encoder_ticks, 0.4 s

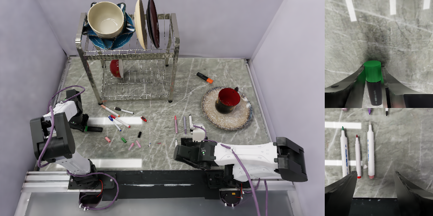R joints 75 68 35 -47 40 71, 124 -141 61, 67 -1 -75, 3 -100 3, 64. L joints 14 92 49 -39 -19 -67, 257 395 16, 5 34 -94, 99 -13 1, 26. Camera -172 20 956, 50 -3 -87, -1 -100 2
2905,2820,2444,1508,2505,2855,64,2205,3097,2601,1604,1833,1286,26

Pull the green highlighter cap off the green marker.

2735,2895,2575,1571,2235,2573,65,2207,3085,2618,1571,1837,1287,0
